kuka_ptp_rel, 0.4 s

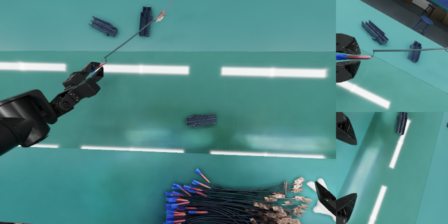R joints 26 -25 -45 -145 32 72 97, 273 -443 221, 53 23 -82, 38 -93 -1, 92. L joints 77 139 22 -80 68 -8 16, 628 322 86, 74 -19 -64, -65 -44 -62, 10. Camera 412 -5 725, 6 6 -100, 3 -100 -6

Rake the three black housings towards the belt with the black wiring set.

L: PTP_REL {A1 -1.64, A2 -3.10, A3 4.43, A4 -8.38, A5 15.63, A6 16.51, A7 7.88}
L: GRIP(0.0)
